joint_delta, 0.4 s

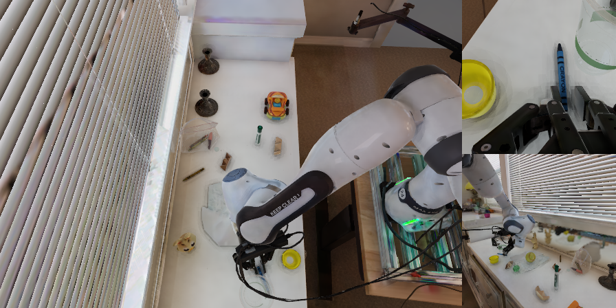R joints 4 30 11 -116 43 127 46, 501 266 18, -28 58 -77, 90 44 1, 23. Camera 580 365 989, 4 -45 -89, -100 -9 0

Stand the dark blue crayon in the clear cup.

R502496496497502498500498
